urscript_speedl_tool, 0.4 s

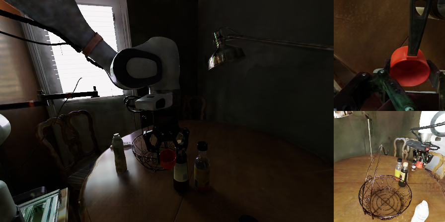R -11 261 372, 0 100 -8, 99 1 13, 54. Camera 466, -1 27 96, 100 5 0

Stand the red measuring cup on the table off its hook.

speedl(in_tool([-0.127, -0.068, 0.187, 0.05, -0.32, 0.36]), a=5)
rq_move(215)
